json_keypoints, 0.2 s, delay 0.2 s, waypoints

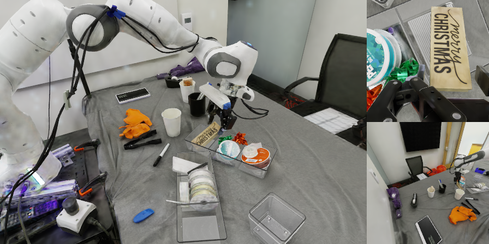R 657 -112 73, -30 11 -95, -6 99 14, 71. Camera 248 -727 615, 33 76 -56, 89 -44 -7
{"arm": {"points": [693.1, -125.1, 187.0, 659.6, -156.5, 67.2, 653.9, -66.9, 79.6]}}

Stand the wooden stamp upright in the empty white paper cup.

{"arm": {"points": [698.3, -123.3, 184.3, 666.8, -155.6, 64.3, 661.9, -66.5, 75.3]}}
